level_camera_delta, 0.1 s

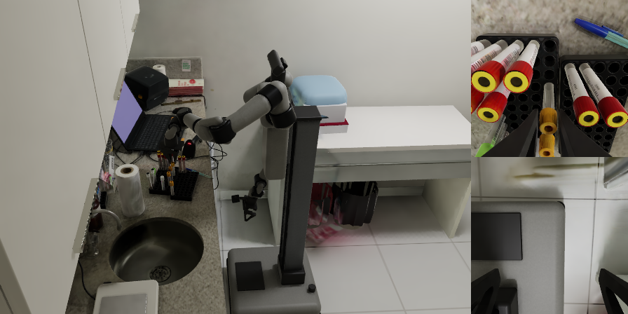R 56 1650 1852, -30 95 -2, -7 0 100, 89. L -278 1130 1618, 0 100 -1, 99 0 -13, 18. Base. Camera 1224, 0 56 83, 100 0 0

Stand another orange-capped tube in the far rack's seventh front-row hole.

R500500500 L500500500500500500508
